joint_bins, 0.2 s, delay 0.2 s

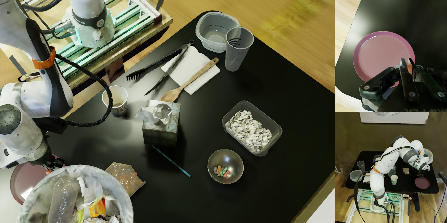R joints -73 29 21 -127 -22 152 21, 351 -415 97, 0 0 -100, 83 56 1, 11. Camera 863 -366 1168, -35 30 -89, 64 77 0

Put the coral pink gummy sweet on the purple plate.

128 137 126 136 126 129 126 1
